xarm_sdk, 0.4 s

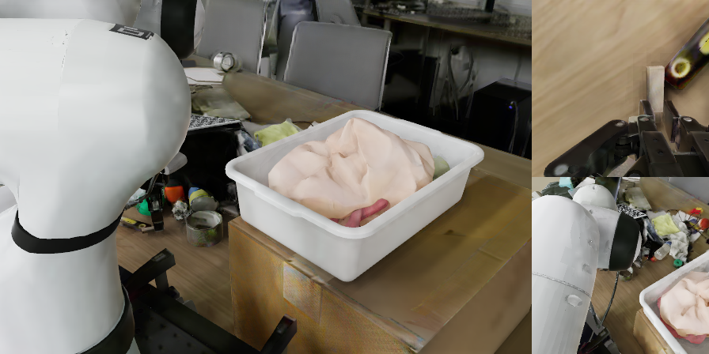R 457 489 25, 0 -1 -100, 57 82 -1, 14. Camera -128 -343 721, 66 56 -50, 65 -76 0
arm.set_servo_cartesian([456.5, 488.7, 25.2, -179.5, 0.5, 145.3])
arm.set_gripper_position(141)

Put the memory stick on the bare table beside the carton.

arm.set_servo_cartesian([435.9, 361.1, 77.2, -174.8, 0.5, 168.8])
arm.set_gripper_position(2)
